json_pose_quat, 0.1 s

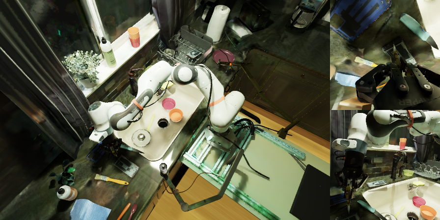R 550 -401 91, 22 32 -92, -83 56 0, 19. Camera 652 64 1182, -41 -32 -85, -62 79 0
{"arm": {"position": [0.550, -0.401, 0.091], "rotation": [0.177, -0.457, 0.867, 0.091], "gripper": 0.019}}

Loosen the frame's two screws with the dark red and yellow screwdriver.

{"arm": {"position": [0.550, -0.407, 0.084], "rotation": [0.174, -0.544, 0.812, 0.123], "gripper": 0.000}}
